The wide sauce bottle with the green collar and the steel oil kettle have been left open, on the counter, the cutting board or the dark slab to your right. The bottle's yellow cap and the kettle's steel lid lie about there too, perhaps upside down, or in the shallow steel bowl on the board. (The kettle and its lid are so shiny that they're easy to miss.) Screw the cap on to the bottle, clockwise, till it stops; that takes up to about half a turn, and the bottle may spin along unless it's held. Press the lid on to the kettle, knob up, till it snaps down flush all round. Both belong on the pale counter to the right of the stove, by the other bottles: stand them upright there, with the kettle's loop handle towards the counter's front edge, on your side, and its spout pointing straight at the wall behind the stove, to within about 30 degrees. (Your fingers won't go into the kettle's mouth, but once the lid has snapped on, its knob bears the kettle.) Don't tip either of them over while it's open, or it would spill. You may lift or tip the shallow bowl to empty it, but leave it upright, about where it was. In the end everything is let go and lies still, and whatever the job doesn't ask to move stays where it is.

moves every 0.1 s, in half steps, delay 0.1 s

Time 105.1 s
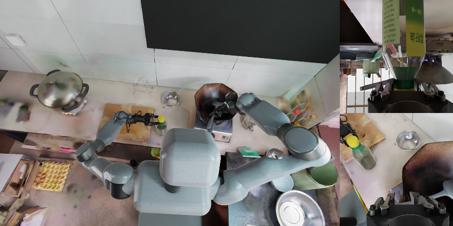C562 R566768392459588524564509576036e615650296 L487799394599516498502500600042e385756316

R472506500502492500500 L494502503
R467508499502490502500 L496502503
R467510499500492502500 L496502503
R467510499500492502500 L496502503
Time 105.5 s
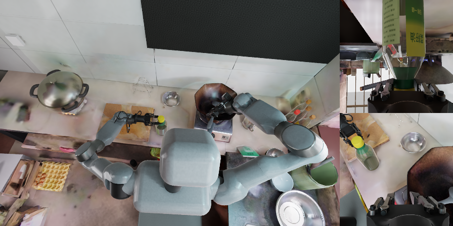C562 R561769392457588522560509580036e614650299 L487799394599516498502500600042e385756316

R467508499500490502500 L496502503
R467508499500490500500 L496502503
R476506502502494500500 L496502503
R476506502502494502500 L494502503
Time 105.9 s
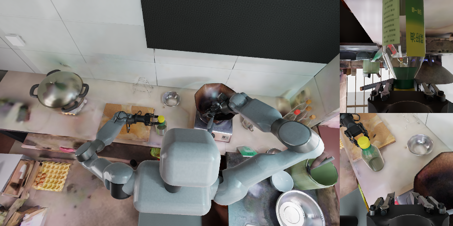C562 R556771393456587520555508583036e613650303 L487799394599516498502500600042e385756316

R471508498500492502500 L496502503
R467510499500492502500 L496502503
R468508501502492502500 L496502503
R470508501500492500500 L496502503
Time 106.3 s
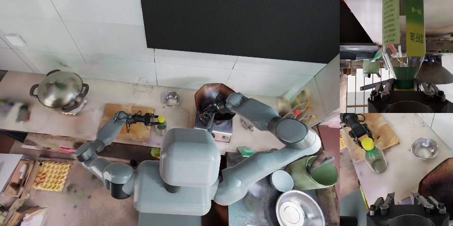C562 R551772393454587519552509585036e611651305 L487799394599516498502500600042e385756316

R469508499500490500500 L494502503
R468508501502490502500 L496502503
R476508500500494502500 L496502503
R476508500500494500500 L496502503
